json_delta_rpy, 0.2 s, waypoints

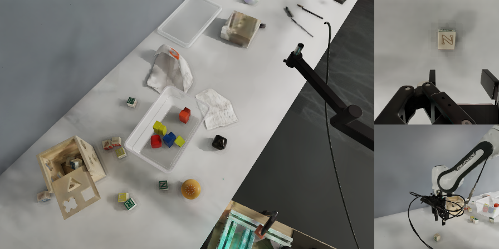R 512 211 101, -3 -1 -100, 100 -3 -3, 62. Camera 228 -170 845, 16 -34 -93, -91 -42 0

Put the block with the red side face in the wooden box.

{"arm": {"position": {"x": -10.3, "y": 39.5, "z": -12.7}, "rotation": {"roll": 0.5, "pitch": -1.2, "yaw": -3.9}, "grip": 0.71}}
